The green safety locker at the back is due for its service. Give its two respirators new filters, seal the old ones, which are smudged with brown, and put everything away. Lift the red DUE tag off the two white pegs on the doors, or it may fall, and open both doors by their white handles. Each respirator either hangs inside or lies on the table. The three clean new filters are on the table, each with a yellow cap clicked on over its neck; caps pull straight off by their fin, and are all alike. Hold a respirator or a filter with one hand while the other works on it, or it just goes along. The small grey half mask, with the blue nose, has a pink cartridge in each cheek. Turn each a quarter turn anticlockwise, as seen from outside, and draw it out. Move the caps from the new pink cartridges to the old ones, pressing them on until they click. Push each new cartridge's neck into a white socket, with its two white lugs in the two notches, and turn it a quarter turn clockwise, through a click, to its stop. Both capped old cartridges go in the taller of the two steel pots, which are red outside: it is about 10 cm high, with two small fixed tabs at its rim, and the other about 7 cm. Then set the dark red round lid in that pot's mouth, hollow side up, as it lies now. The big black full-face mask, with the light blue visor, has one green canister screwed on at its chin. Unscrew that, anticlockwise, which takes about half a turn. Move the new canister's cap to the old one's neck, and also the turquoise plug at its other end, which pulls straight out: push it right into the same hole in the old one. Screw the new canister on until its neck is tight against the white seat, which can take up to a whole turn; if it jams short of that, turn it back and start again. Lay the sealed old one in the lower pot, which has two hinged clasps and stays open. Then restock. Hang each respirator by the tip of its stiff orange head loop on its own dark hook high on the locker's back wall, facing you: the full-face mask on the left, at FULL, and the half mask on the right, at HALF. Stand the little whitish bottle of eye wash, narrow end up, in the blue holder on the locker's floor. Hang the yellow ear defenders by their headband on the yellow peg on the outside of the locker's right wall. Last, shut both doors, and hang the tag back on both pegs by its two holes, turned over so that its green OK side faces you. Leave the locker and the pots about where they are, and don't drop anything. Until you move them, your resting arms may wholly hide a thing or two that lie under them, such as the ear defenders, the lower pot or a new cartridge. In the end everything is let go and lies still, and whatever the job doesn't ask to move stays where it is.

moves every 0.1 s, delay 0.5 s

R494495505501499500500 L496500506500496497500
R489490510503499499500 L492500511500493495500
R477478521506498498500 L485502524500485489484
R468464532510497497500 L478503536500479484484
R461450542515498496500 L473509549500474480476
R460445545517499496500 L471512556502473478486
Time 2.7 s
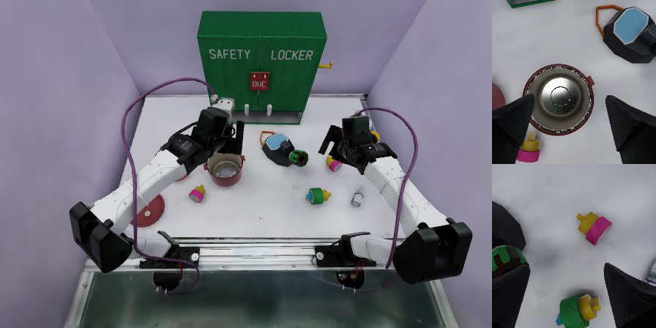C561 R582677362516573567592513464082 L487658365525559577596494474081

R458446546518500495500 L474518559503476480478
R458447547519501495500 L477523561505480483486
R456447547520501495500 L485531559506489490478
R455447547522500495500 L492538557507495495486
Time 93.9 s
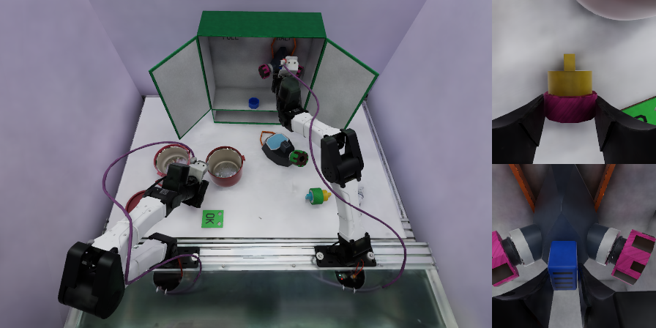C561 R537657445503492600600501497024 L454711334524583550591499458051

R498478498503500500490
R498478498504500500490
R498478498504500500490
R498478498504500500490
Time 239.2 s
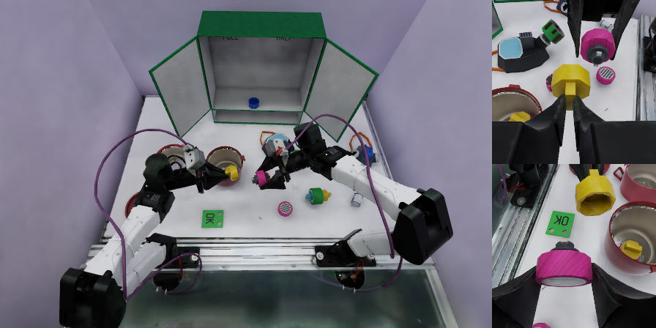C561 R509667328408531477477502597052 L487660334595506531531492405009

R503532503524489464490 L482485512499493499491
R503530505524489465490 L491489507499496499491
R504528507525489465490 L497492504
R504527508525489465490 L499492502
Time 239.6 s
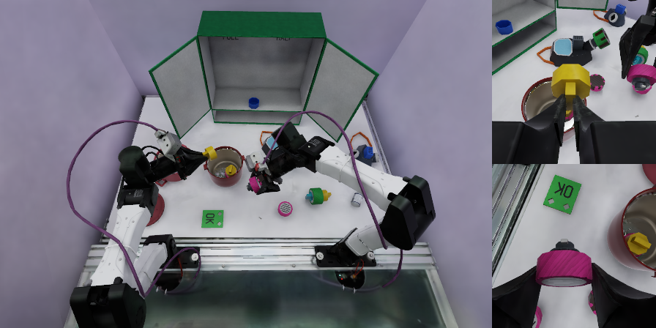C561 R506676325423559474464494593052 L470651346583505555555494417009

R504525508526489466490 L499491502
R504523509526489466490 L499491502
R504520510525489468490 L500490502
R504516510524490469490 L500492502
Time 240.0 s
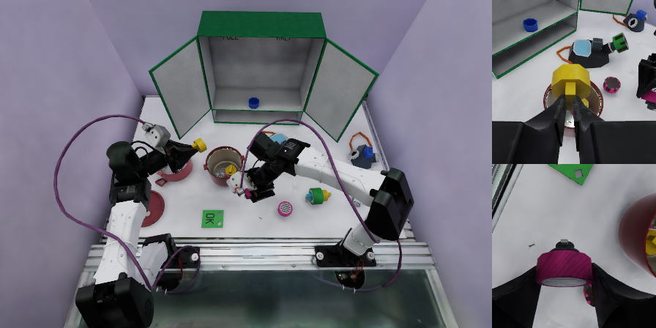C561 R505685323449583478448491585052 L463649350578506562562493422009

R504512511523491473490 L500495501
R505509510521491475490
R505509509518493479490
R503509509516494483490
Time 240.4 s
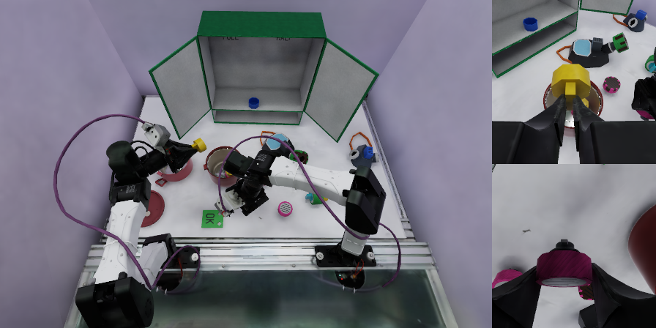C561 R504695321479597491435493575052 L463648351578506562563493422009

R503512509513496487490
R502515508511497491490
R501515508509498494490
R500516507508499496490
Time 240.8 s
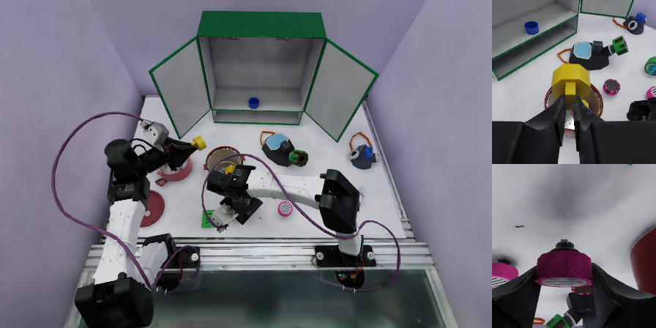C561 R503701321502600505426498567052 L463647351578505562563493422009

R502516505507499495490
R502515504506499495490
R502512504506499496490
R502509504506499496490
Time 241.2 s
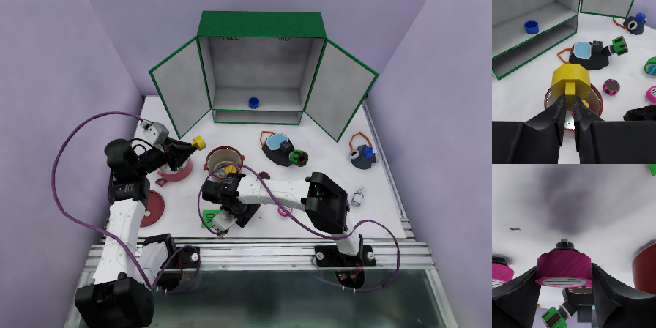C561 R504706322512599512424501565052 L463647351578506562563492422009

R502506504506499496490
R502504504506499496490
R503504504506499495490
R504503503506499495490
